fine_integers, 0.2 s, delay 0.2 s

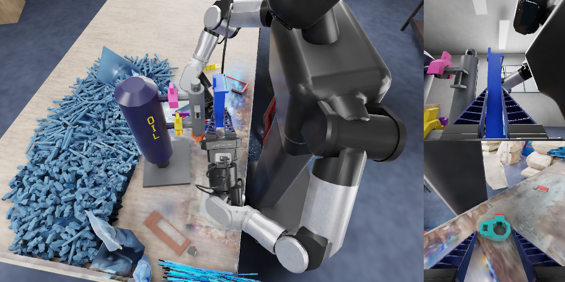R 182 -96 13, -56 65 -51, 76 65 0, 72. L 234 29 342, 3 -71 70, -100 -3 1, 28. Camera 278 469 887, -3 -53 -85, -100 5 0
18151,-9636,1273,-8964,-19534,-5082,7209,23383,2909,34237,6402,-6058,14986,2842

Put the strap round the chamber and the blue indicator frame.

17839,-9162,1151,-8958,-19477,-5130,3042,23367,2904,34243,6399,-6057,14985,0
